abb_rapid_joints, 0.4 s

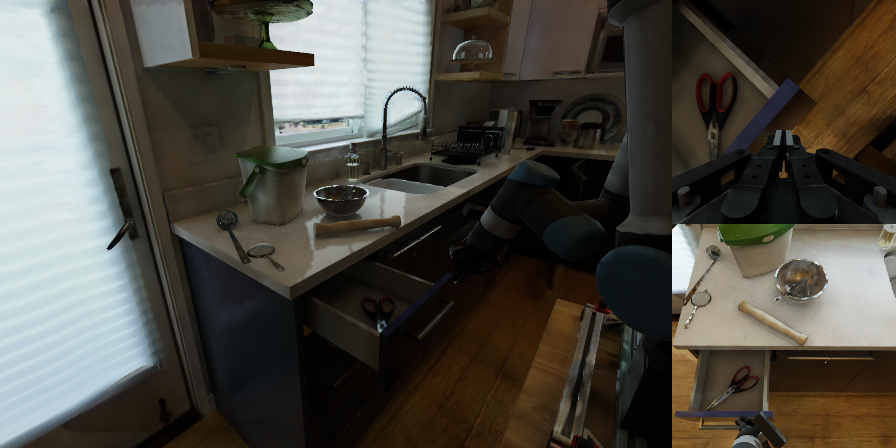R joints -214 -72 155 -193 -77 16, 399 -43 -13, 40 -1 -92, -68 -67 -29, 2. Camera 156 657 393, 63 -68 -36, -74 -67 -2
MoveAbsJ [-214.0,-72.1,155.1,-192.9,-77.4,16.3], vmax, fine, tool0;
g_MoveTo 2.3;

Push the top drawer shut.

MoveAbsJ [-216.8,-52.6,155.9,-214.1,-75.3,14.0], vmax, fine, tool0;
g_MoveTo 0.1;
